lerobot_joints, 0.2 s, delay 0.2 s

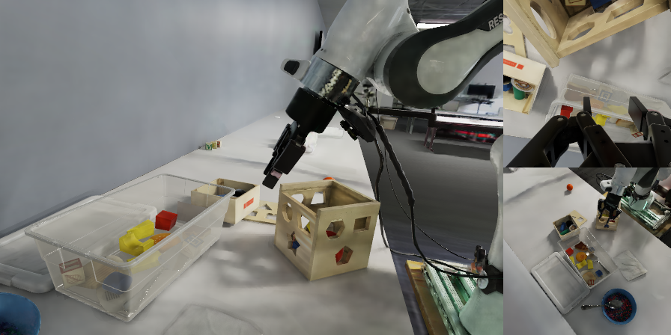R joints 8 -28 0 -157 -4 154 0, 465 65 178, 42 3 -91, -21 98 -6, 48. Camera 365 607 357, 23 -93 -29, -96 -26 8
{"j1.pos": 7.8, "j2.pos": -28.2, "j3.pos": 0.5, "j4.pos": -157.0, "j5.pos": -4.3, "j6.pos": 154.1, "j7.pos": 0.0, "grip.pos": 54}

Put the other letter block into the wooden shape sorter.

{"j1.pos": 14.7, "j2.pos": -14.6, "j3.pos": -4.0, "j4.pos": -147.7, "j5.pos": 1.7, "j6.pos": 159.5, "j7.pos": -10.5, "grip.pos": 54}
